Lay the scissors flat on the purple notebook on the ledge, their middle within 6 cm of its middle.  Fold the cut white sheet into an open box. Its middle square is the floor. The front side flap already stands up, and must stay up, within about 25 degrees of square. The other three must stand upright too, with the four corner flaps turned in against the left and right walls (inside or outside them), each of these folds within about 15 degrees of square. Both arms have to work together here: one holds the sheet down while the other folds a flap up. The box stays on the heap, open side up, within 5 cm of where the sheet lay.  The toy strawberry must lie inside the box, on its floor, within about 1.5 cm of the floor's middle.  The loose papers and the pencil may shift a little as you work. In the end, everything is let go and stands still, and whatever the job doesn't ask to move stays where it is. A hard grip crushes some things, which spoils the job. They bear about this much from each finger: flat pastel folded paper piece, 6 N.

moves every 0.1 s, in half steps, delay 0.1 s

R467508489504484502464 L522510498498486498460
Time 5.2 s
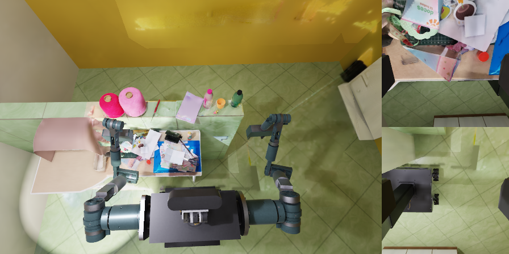C567 R601789355501600501600499506080e613780299 L393789346501600497600499499080e395781293

R436516484511470505464 L544518496496472496460
R407526475515456507485 L568526493493460493461
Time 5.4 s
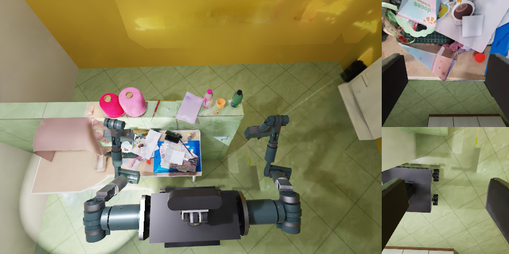C567 R596790353499600503599500514054e612782297 L396790345502600496600499508052e399781292

R391530470517448508500 L580532492491452493475
R384532465517446508500 L585534490491450491491
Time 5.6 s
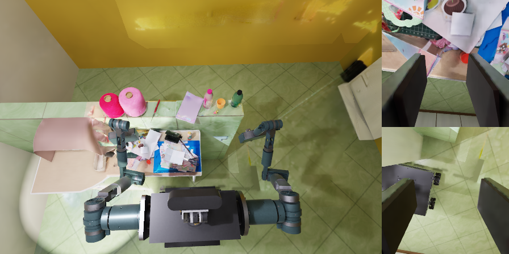C567 R586793350495600509595502531047e612784293 L404793344505600493597497525026e407782291

R384532465517446508500e717404523 L587534490491448491500
R402536461516446502500e685376546 L588536492491448491500e553508471
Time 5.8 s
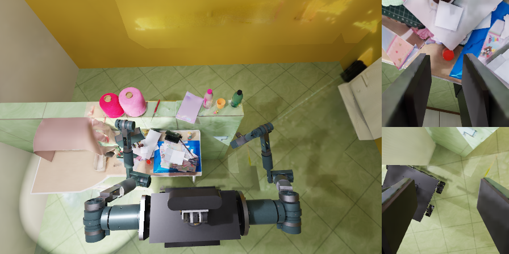C567 R570796346487598515586504551046e623781292 L413797343509599491590496544022e415783288

R404534467518446502500 L590536491491448491500e541510468
R394530468519446506500 L583536490489448493500
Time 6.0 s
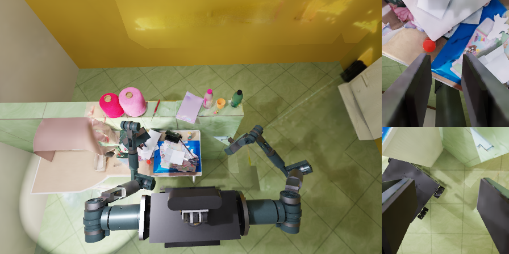C567 R559800341482597517574502567046e639770296 L423801342515598489578495562022e422784285

R386530467519446508500e482496518 L585536490489450493500
R386530469519446506500 L587536490491448491500e502520462
